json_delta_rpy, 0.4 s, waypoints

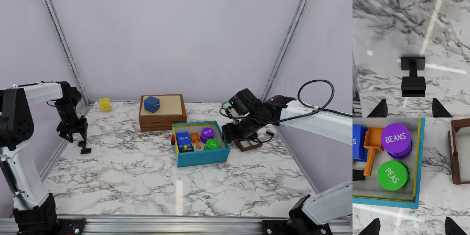R 283 -229 164, 41 13 -90, 21 -98 -4, 70. L 334 428 90, -9 0 -100, 22 -97 -2, 53. Camera -180 1 658, 76 -1 -64, 0 -100 1

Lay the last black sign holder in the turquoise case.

{"right": {"position": {"x": 0.2, "y": 0.0, "z": 0.1}, "grip": 0.73}, "left": {"position": {"x": 6.1, "y": -2.1, "z": -18.7}, "rotation": {"roll": -1.8, "pitch": 3.9, "yaw": -0.4}, "grip": 0.57}}
